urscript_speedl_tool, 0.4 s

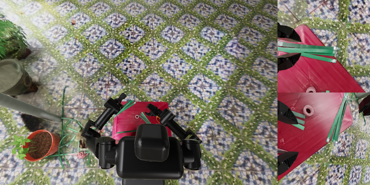R 97 1289 375, -47 80 38, 53 -9 84, 68. L -181 1268 417, 14 96 26, 74 7 -67, 28. Camera 1399, 0 91 41, 100 0 0

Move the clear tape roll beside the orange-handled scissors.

speedl(in_tool([0.022, -0.097, 0.082, 0.31, -0.16, -0.36]), a=5) # right
rq_move(71) # right
speedl(in_tool([-0.032, 0.006, 0.026, -0.15, -0.35, 0.29]), a=5) # left
rq_move(184) # left
